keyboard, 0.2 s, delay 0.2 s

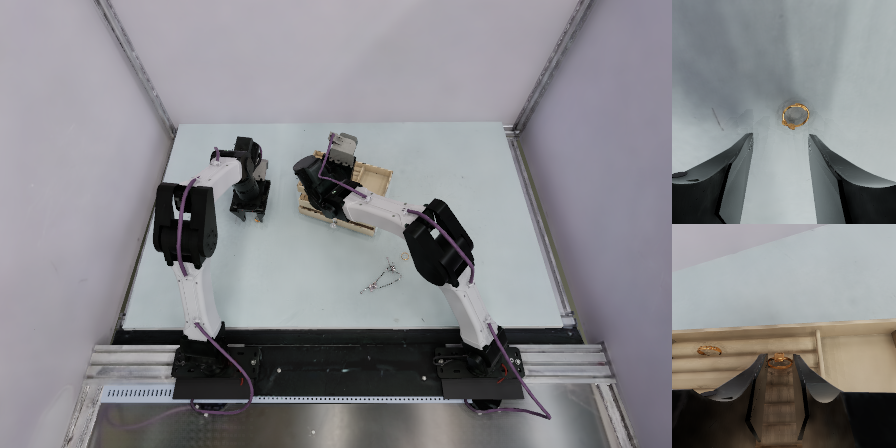R 20 802 652, 36 25 90, 93 3 -38, 20. L -246 924 578, -1 98 19, 99 3 -11, 44. Camera 952, -1 86 51, 100 1 0

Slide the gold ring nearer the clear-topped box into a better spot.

R> x11 L> f1 x1
